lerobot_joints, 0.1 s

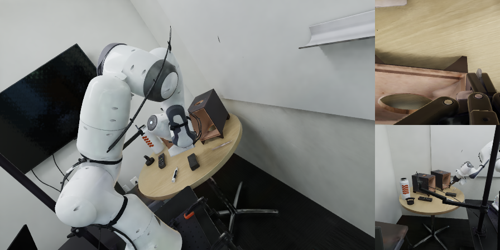R joints -17 51 61 -133 -136 154 93, 476 -320 101, 55 -31 -78, 49 87 0, 4. Camera -583 -255 579, 94 -8 -34, -26 -80 -54
{"j1.pos": -16.5, "j2.pos": 50.7, "j3.pos": 60.8, "j4.pos": -133.1, "j5.pos": -136.4, "j6.pos": 154.1, "j7.pos": 92.6, "grip.pos": 4}

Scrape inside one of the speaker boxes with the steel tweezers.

{"j1.pos": -12.5, "j2.pos": 54.6, "j3.pos": 57.3, "j4.pos": -129.1, "j5.pos": -136.7, "j6.pos": 153.8, "j7.pos": 90.3, "grip.pos": 0}
